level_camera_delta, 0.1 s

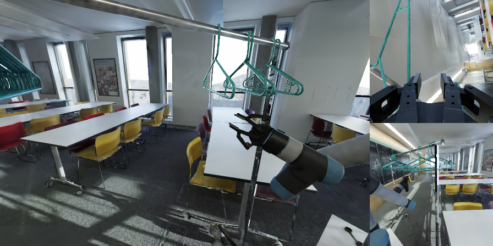R 184 135 470, -80 -38 46, -45 89 -6, 30. Camera 681, 0 29 96, 100 -1 0

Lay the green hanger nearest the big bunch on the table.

R489470477507494535501
